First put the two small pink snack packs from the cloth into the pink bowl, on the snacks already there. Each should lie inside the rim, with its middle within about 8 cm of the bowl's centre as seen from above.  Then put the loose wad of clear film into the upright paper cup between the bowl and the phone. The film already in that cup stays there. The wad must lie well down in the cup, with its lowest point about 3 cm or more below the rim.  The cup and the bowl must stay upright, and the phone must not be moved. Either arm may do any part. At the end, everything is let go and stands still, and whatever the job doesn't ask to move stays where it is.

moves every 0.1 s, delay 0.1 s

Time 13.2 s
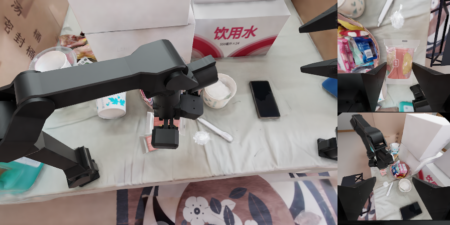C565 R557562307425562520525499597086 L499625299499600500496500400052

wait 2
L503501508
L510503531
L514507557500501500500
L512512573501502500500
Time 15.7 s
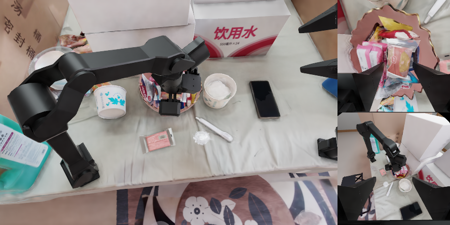C565 R557562307424562520525499597086 L503639332501597526495526404065

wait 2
L498487493498498498500
L495474487496495497500
L492468477493492493507
L489472468491489492507
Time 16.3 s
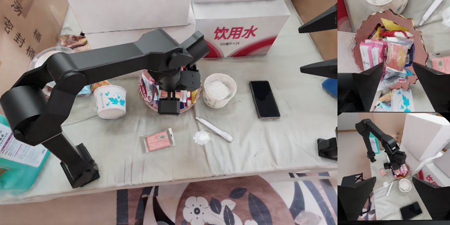C565 R557562307424562520525499597086 L501631327504598522501522402069

L488475464491488491510
L488476463491488491506
L493485478494493494500
L498495493498498498500
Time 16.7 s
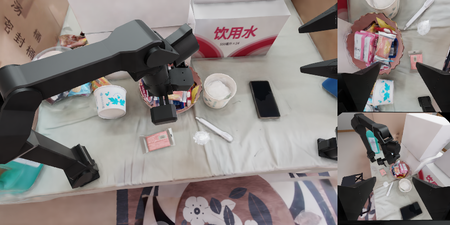C565 R557562307424562520525499597086 L497621314513599511519509402079

hold
hold
hold
hold
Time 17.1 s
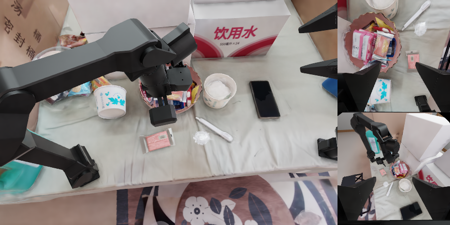C565 R557562307424562520525499597086 L497621315513598512518509402078

L499501498
L499505494500499499500
L497511487500498497500
L496517480499498495500
L494522476499498494500
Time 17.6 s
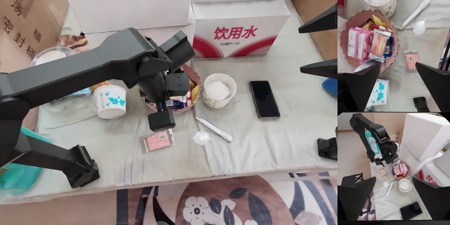C565 R557562307424562520525499597086 L495625310515598512520509402078

L492526473498497493500
L490529471498497493500
L488531471498497493500
L487531473498498493500
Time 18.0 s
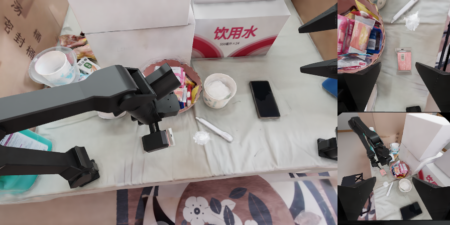C565 R557562307424562520525499597086 L491636299524596511524505403078

L487529475498498494500
L489526479498498495500
L491520484498498496500
L495512491499499497500
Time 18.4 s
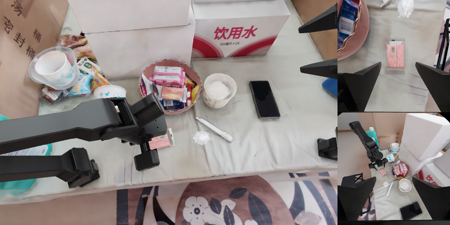C565 R557562307424562520525499597086 L487647290531595510528501404078

L498505496
hold
hold
hold
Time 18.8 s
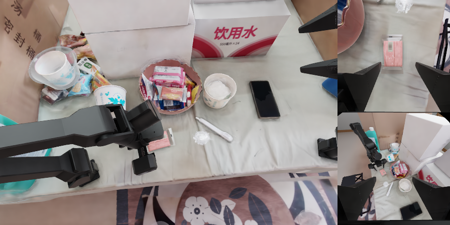C565 R557562307424562520525499597086 L486648289532594510528500404078

hold
L503500504500500502500
L506500507501500504500
L509500509502500505500
L509502509502499505500
L507506507502499505495
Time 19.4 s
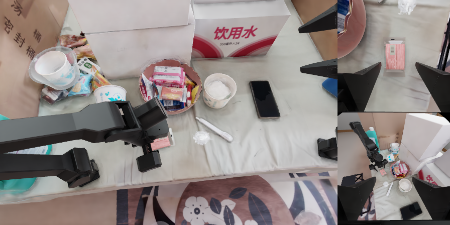C565 R557562307424562520525499597086 L489648292526596511528503404078

L507508506502499505495
L505511503501500504495
L504512502
L502512501
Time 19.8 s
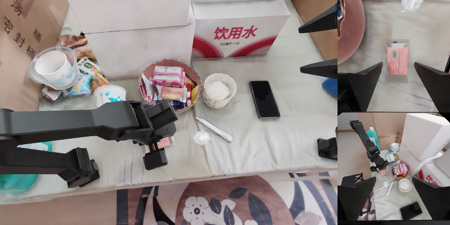C565 R557562307424562520525499597086 L491652294522597513528506404067

L503512501
L502507501500500501490
L500503501500500501495
L500500500501500500490
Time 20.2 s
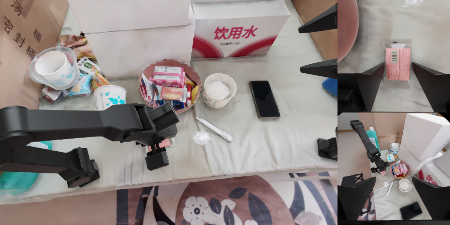C565 R557562307424562520525499597086 L492655294521597512528506404062

L500500500500500500490
L500500500500500500490
L500500501500500500490
L500500500500500500495
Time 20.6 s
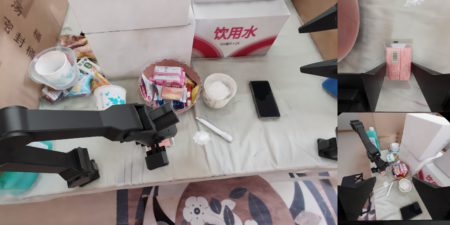C565 R557562307424562520525499597086 L492655294521597513528507404050

L501500499500500500490
L500500500500500500495
L500500500500500500495
L500485502500502500495
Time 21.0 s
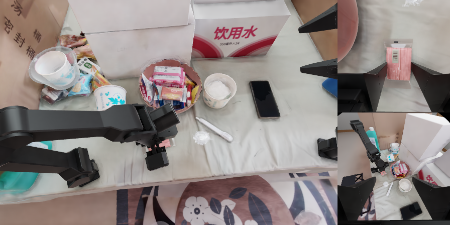C565 R557562307424562520525499597086 L492655294521597513528507404049

L501471503500505500505
L502461505500511500500
L503459507501515500500
L503458510501516500500
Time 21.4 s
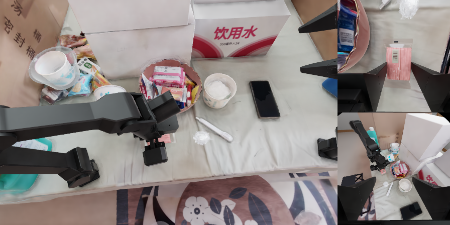C565 R557562307424562520525499597086 L493642296522597510516507401049

L503458510501516500500
L502475506500510500500
L500492501500504500500
hold
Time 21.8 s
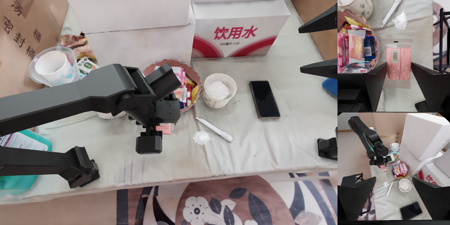C565 R557562307424562520525499597086 L493632299523597507501507400049

hold
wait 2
L504498507
L512494524500503500500
L521492546500505500500
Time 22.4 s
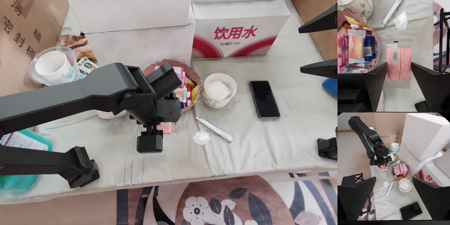C565 R557562307424562520525499597086 L495631302523597507501507400049

L524494563500508500500
L519499571501508500500
L511503566501507500500
L505505545501504500500
